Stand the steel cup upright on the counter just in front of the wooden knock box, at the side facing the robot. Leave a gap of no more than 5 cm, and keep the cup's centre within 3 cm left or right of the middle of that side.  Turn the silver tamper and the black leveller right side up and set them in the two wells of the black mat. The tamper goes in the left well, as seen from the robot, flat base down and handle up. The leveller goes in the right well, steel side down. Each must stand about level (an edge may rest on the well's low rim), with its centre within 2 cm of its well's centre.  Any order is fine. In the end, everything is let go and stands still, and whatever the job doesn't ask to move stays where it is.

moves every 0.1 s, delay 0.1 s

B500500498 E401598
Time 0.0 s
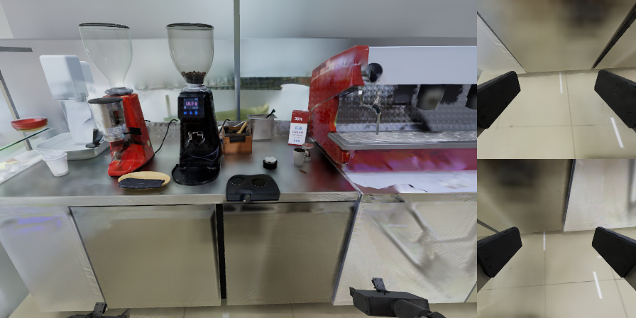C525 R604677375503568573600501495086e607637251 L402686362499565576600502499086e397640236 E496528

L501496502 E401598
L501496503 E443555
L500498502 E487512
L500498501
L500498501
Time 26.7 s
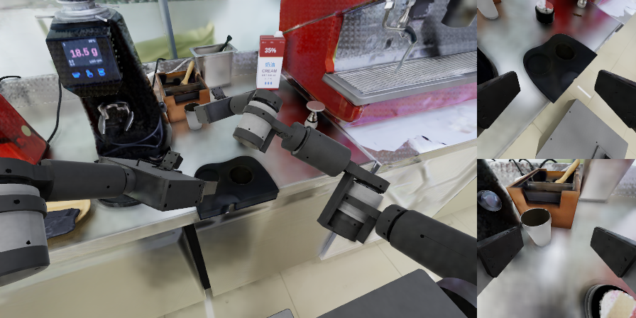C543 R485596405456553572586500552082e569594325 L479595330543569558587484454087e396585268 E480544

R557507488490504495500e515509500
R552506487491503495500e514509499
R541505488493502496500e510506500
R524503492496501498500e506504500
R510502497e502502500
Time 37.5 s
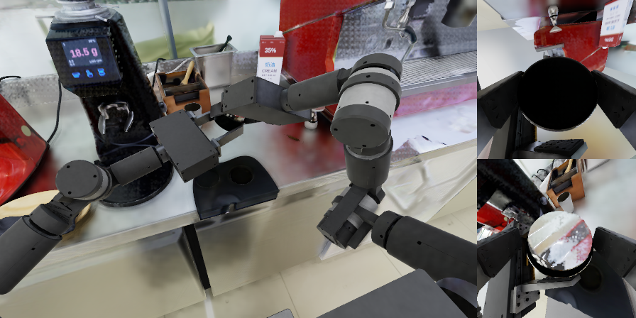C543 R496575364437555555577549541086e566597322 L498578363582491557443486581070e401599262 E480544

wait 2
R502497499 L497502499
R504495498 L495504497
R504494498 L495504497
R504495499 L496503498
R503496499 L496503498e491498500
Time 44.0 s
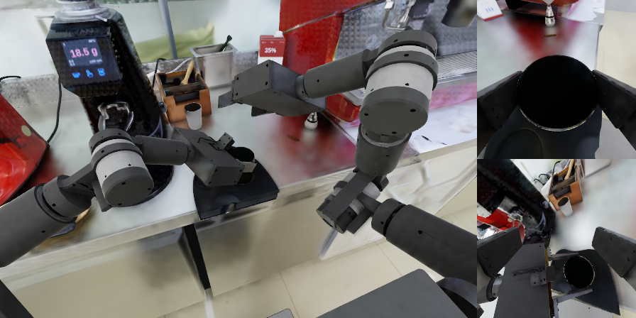C543 R501568362437554555577549541086e566591326 L505602354563557552564499423070e409581271 E480544

L502507501e508510497
L502507501
L501506501
L500506501
L500506500
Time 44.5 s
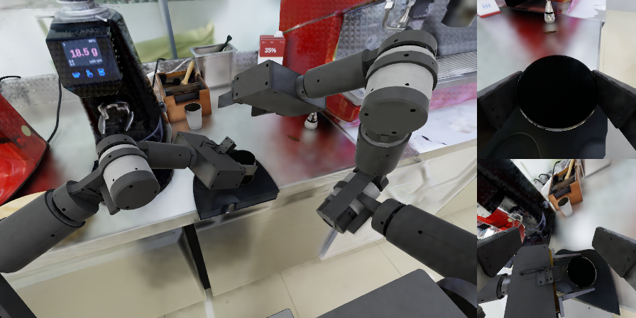C543 R501568362437554555577549541086e566591326 L505605355564557552564499423070e411584270 E480544

L501506500
L500505500500500501490
L500504500
L500504500e504507497
L500504500e504507497
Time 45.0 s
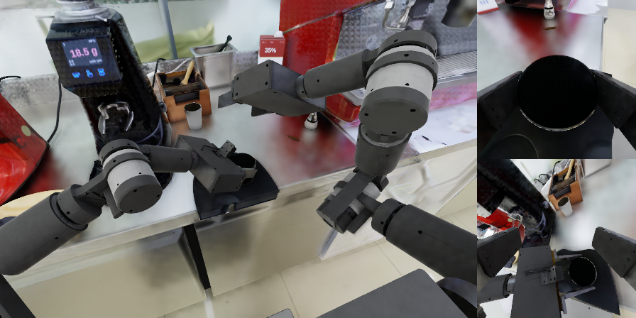C543 R501568362437554555577549541086e566591326 L505608355563558552564500423070e411586270 E480544

L501503500
L500503500
L500502500
L500502500
L500503500
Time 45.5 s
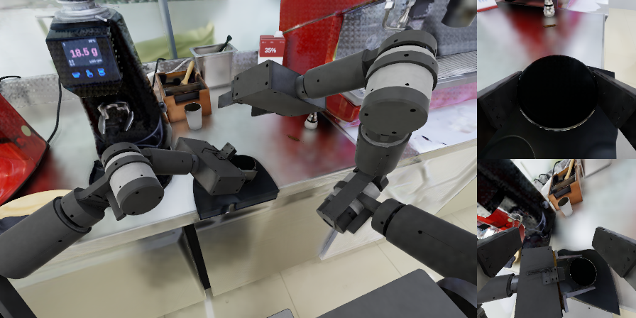C543 R501568362437554555577549541086e566591326 L506609355563558552564499423070e412587269 E480544

L500504500
L500503501
L500503501
L500503500
L500504500
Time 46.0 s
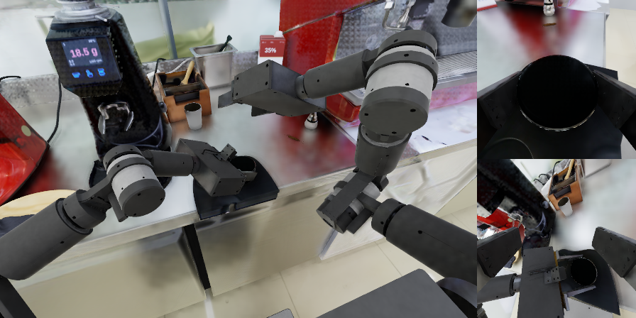C543 R501568362437554555577549541086e566591326 L506610355563558552564499423070e412588269 E480544

L500503500
hold
hold
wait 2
L500500500500500500518
L500500500501500500518
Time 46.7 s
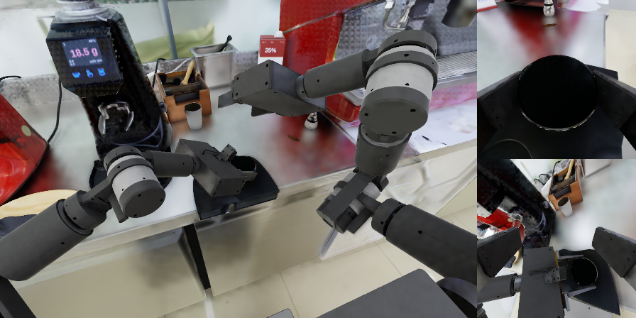C543 R501568362437554555577549541086e566591326 L506610355563557552564500423083e412588269 E480544

L500500500501500500507
hold
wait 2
L496497497
L493495494
L492495494
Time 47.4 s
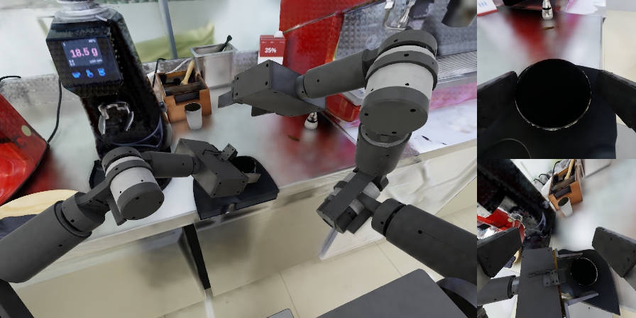C543 R501568362437554555577549541086e566591326 L505609354564556552563500422086e411589268 E480544

L492494494
L492494494
L492494494
L492494494
L492494494
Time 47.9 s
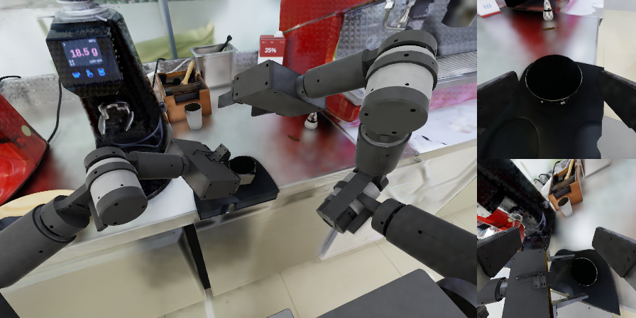C543 R501568362437554555577549541086e566591326 L501606350564557552563501422086e407590268 E480544

L492494495e497504498
L492493495e498504498
L492494494
L492494494
L495496496
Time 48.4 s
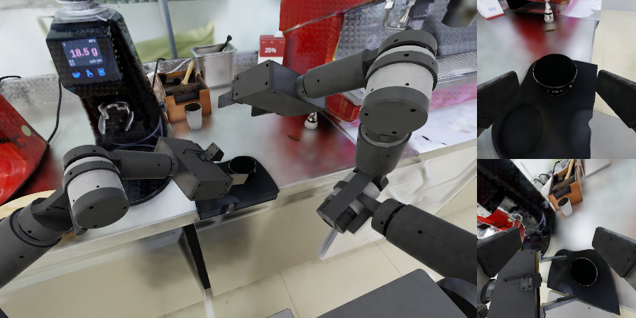C543 R501568362437554555577549541086e566591326 L497602347564557552563501422086e404591267 E480544

L498499499
hold
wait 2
R501501503499502500500e499499500
R503506512498506499500e498499500
R507512525496511497500e498500499
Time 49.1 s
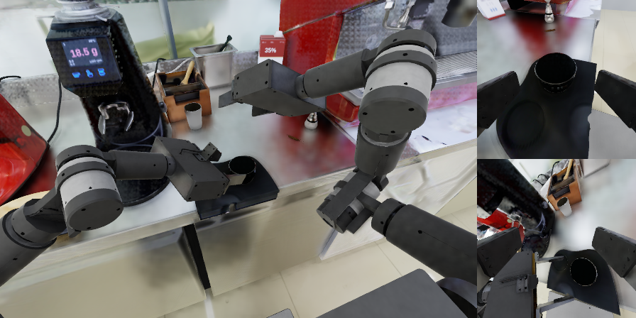C543 R502569364439556557579549537086e566591326 L497602347564557552563501422086e403591267 E480544

R512518536495516496500e496499499
R519522543495521494500e496500498
R527527547496525492500e495500498
R534529548497527490500e495501497
R542528546499529488500e494500497
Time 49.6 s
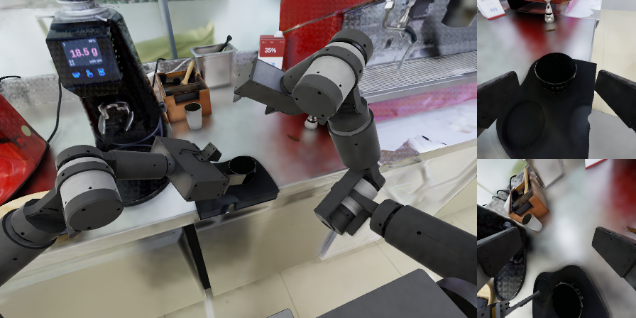C543 R514582387473566570592540497086e564591325 L497602347564557552563501422086e403591267 E480544

R549525542501530486500e494500497
R554520536504529484500e494500497
R555514528506527483500e495501497
R554507521507525482500e494500497
R550500515508522481500e494500497
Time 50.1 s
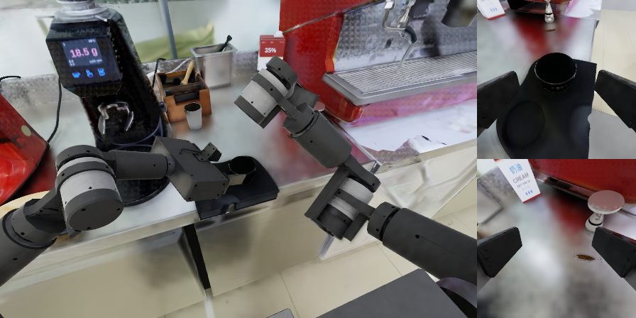C543 R542591405531559574586516451086e561591323 L497602347564557552563501422086e403591267 E480544

R543494510508519482500e494499497
R535490505508516484500e495499498
R527489502507512486500e496500498
R518491501505508489500e497500498
R510494501503504493500e499500499
